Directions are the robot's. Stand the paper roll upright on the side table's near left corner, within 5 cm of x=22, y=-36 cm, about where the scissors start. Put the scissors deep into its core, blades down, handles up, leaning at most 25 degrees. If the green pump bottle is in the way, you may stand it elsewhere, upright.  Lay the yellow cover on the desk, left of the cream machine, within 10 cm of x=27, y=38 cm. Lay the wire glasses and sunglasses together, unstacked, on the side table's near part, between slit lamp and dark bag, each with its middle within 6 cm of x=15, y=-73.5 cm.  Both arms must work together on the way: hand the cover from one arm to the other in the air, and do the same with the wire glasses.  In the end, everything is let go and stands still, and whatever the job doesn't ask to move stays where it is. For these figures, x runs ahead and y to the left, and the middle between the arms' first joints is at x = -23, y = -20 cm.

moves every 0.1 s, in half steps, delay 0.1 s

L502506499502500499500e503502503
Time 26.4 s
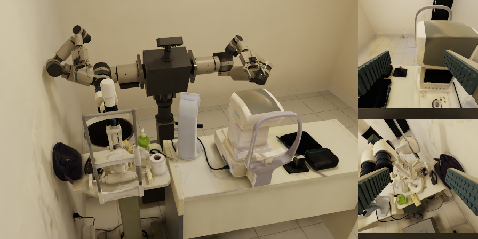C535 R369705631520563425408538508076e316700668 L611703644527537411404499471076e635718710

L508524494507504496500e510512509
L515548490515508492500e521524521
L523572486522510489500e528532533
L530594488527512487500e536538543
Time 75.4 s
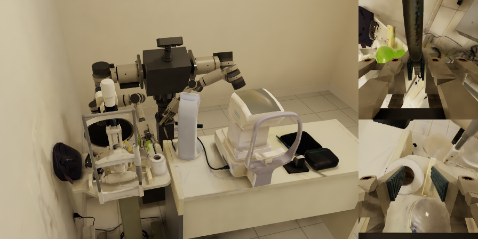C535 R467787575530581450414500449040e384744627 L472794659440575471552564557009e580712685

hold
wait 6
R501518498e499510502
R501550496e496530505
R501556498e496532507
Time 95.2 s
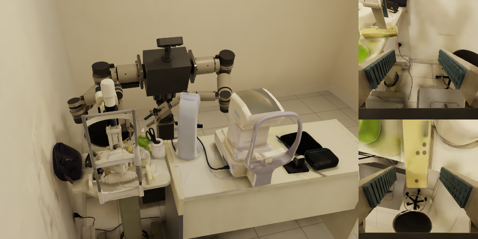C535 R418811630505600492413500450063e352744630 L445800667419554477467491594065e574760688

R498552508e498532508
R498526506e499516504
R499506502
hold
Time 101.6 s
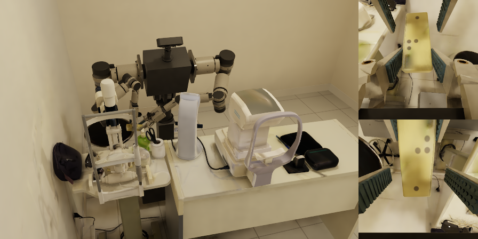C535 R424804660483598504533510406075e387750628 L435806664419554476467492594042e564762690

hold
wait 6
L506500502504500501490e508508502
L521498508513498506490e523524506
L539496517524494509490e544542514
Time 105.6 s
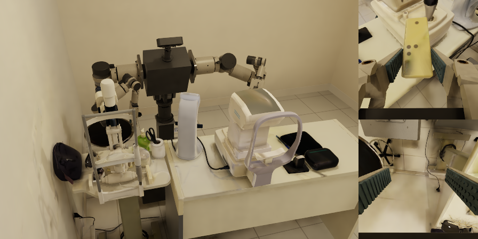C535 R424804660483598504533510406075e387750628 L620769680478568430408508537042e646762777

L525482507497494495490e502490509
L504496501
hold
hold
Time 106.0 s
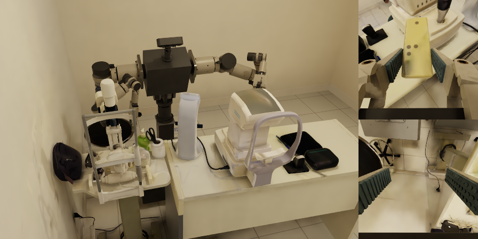C535 R424804660483598504533510406075e387750628 L624767681482568429407511534042e646761779

hold
L511514484501498504490e499506498
L538558444503492511490e491526487
L569626418506484514490e482548482
L579684427511482511490e470560487
L565702462517486505490e469556491
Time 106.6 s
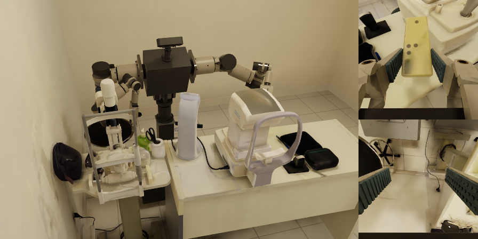C535 R424804660483598504533510406075e387750628 L639797665484570431403501524042e643768777

L536648491515492500490e478536496
L510560501506498500490e492514498
L500510500
hold
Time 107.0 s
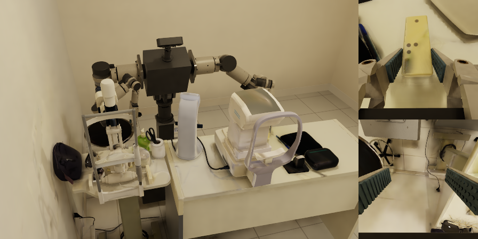C535 R424804660483598504533510406075e387750628 L642810664486573434402500521042e640773776

hold
hold
L501512496e496504499
L501534490499502496490e490514497
L500538492500504494490e488516497
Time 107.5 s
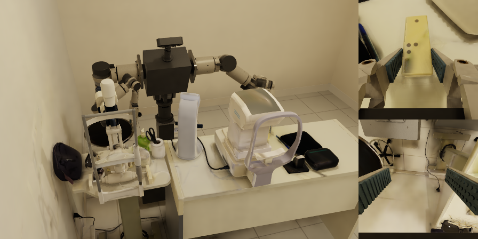C535 R424804660483598504533510406075e387750628 L642814663487573433403503522042e639774776

L499518498e494508498
L498504499
hold
hold
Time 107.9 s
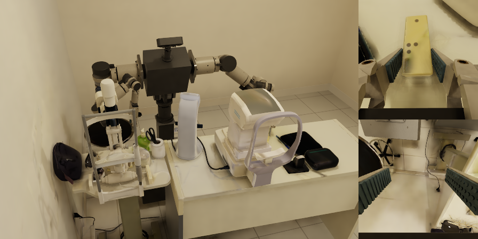C535 R424804660483598504533510406075e387750628 L642816663487574434403503523042e638776775

hold
L500500500500500500522
L500500500500500500522
L500500500500500500520
L500500500500500500505
hold
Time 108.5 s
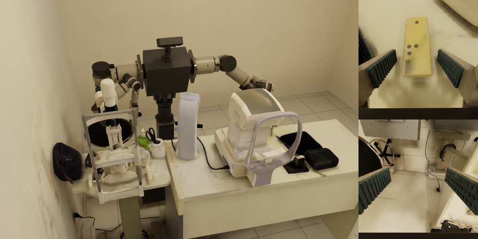C535 R424804660483598504533510406075e387750628 L642816663487574434403503523063e639774776

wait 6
L505466512e510484509
L510404538e525452524
L509396542e526448526
L505450518e511476511
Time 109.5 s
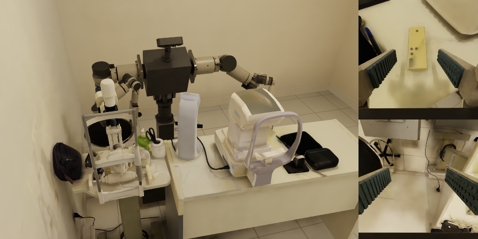C535 R424804660483598504533510406075e387750628 L643801669486574434403503523063e642770778

L503490503
hold
hold
hold
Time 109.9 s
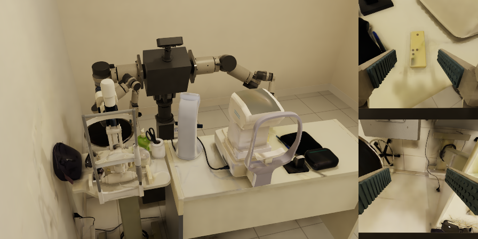C535 R424804660483598504533510406075e387750628 L643800669487574434403503523063e642768779

hold
hold
hold
hold
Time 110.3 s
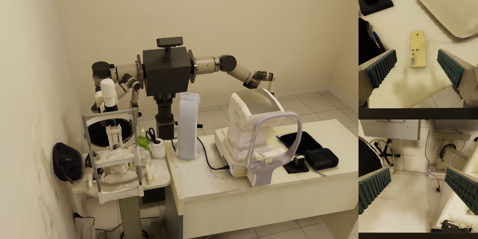C535 R424804660483598504533510406075e387750628 L643800669487574434403503523063e642768779

hold
hold
hold
hold
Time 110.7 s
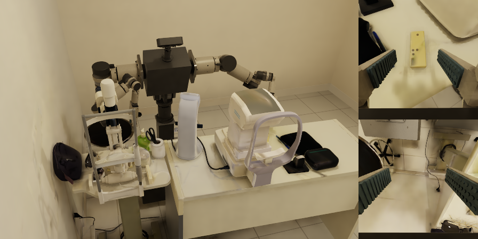C535 R424804660483598504533510406075e387750628 L643800669487574434403503523063e642768779

hold
hold
hold
hold
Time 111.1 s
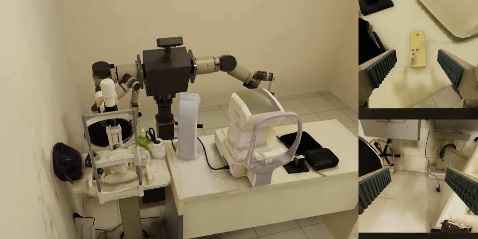C535 R424804660483598504533510406075e387750628 L643800669487574434403503523063e642768779

done
